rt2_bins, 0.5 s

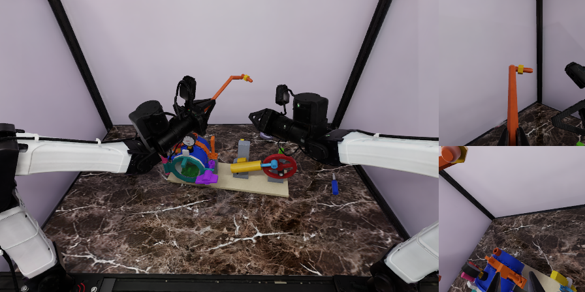R 390 -116 273, 77 61 -18, 41 -70 -59, 24. L 366 16 337, 73 -66 19, -66 -75 -4, 9. Camera -173 -25 634, 76 3 -65, 2 -100 -2

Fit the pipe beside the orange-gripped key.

0 125 82 107 88 138 143 191 153 113 137 160 136 102 255
